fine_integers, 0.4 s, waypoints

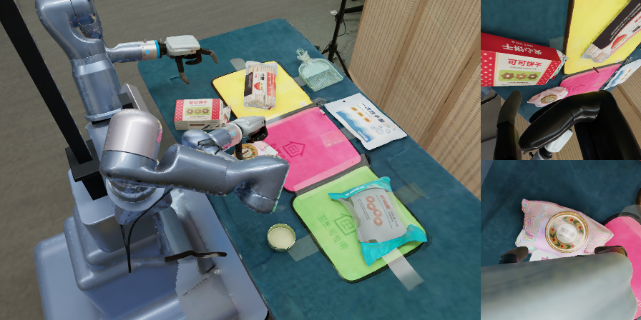R 335 16 80, 0 3 -100, 77 64 1, 92, tips -13 73 137, -18 152 143, -28 81 97, -43 83 85, -58 80 72. L 317 335 144, 32 -58 -75, 94 9 33, 103, tips 14 64 142, 19 156 142, 37 80 103, 46 81 82, 59 86 68. Camera -12 -623 934, 28 56 -78, 89 -45 0
33497,1644,7955,-13305,-28320,-348,9208,-1290,7263,13748,-1802,15156,14291,-2801,8128,9668,-4336,8303,8520,-5750,8030,7227,31692,33525,14373,17410,17025,-2407,10300,1423,6357,14216,1863,15609,14221,3740,8020,10300,4568,8090,8191,5885,8571,6768

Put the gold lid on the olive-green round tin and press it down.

33631,3353,5914,-12692,-28618,278,9004,-1291,7257,13751,-1801,15161,14290,-2801,8128,9668,-4335,8302,8520,-5750,8030,7226,31691,33525,14373,17410,17025,-2407,10300,1423,6357,14216,1863,15609,14221,3740,8020,10300,4567,8090,8191,5885,8571,6768
